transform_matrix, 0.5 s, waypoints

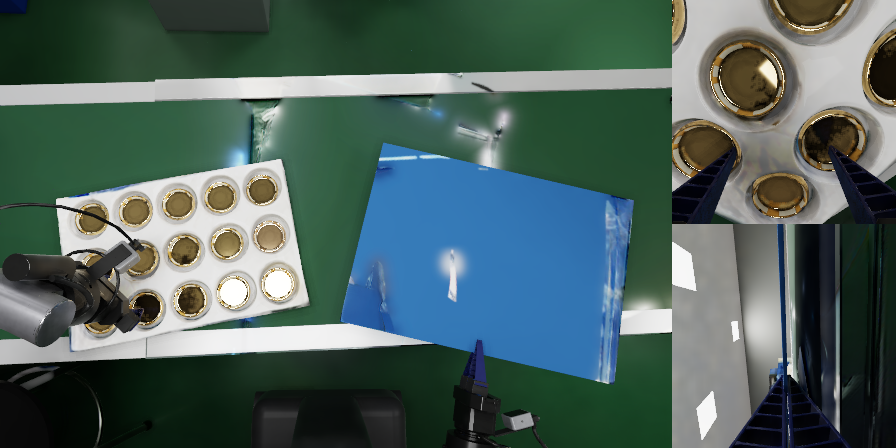R 215 -297 47, 97 -24 -3, -2 2 -100, 4. L 316 391 22, 10 -7 -99, -67 -74 -1, 94. Camera 300 0 877, 18 -3 -98, 0 -100 3
right matrix: -0.243 -0.025 0.970 0.215 -0.970 0.020 -0.243 -0.297 -0.014 -0.999 -0.029 0.047; gripper: 0.004
left matrix: 0.737 -0.669 0.098 0.316 -0.665 -0.743 -0.072 0.391 0.121 -0.012 -0.993 0.022; gripper: 0.094

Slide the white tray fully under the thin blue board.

right matrix: -0.309 0.013 0.951 0.232 -0.951 0.007 -0.309 -0.319 -0.011 -1.000 0.010 0.059; gripper: 0.000
left matrix: 0.639 -0.765 0.077 0.275 -0.760 -0.643 -0.087 0.306 0.116 -0.003 -0.993 0.021
